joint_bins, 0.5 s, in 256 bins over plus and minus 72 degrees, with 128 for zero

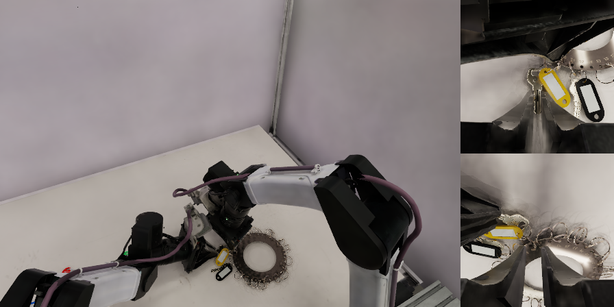R joints 18 106 69 -38 -3 -9, 340 -192 35, 25 14 -96, 45 -89 -1, 19. L joints -40 135 78 33 47 17, 350 -140 23, -1 -94 -33, -100 0 2, 6. Camera -33 0 714, 67 -33 -66, -44 -90 0

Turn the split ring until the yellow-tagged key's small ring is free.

130 160 172 85 133 129 57 128 128 128 127 127 128 0
